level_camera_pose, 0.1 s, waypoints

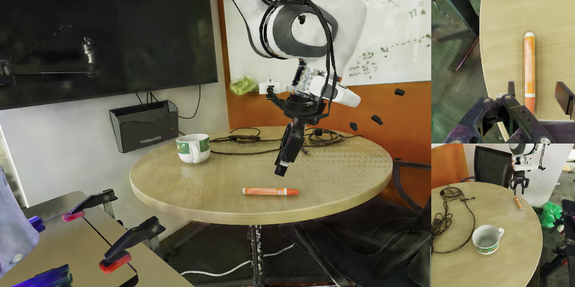R 126 204 510, -38 92 7, 24 3 97, 53. Camera 275, -3 25 97, 99 11 0
R532551377462592507524503597053

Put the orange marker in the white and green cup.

R533551377459591510524500597054
